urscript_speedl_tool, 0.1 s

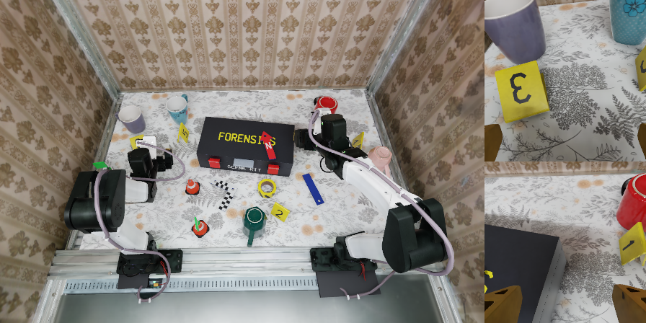R 219 733 540, -17 58 79, 99 10 14, 62. L -340 837 533, -18 44 88, 98 12 14, 93. Camera 901, -1 86 51, 100 1 0

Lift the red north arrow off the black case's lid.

speedl(in_tool([-0.004, -0.139, 0.004, 0.04, -0.59, -0.04]), a=5) # right
rq_move(84) # right
speedl(in_tool([0.000, 0.000, 0.000, 0.00, 0.00, 0.00]), a=5) # left
rq_move(0) # left
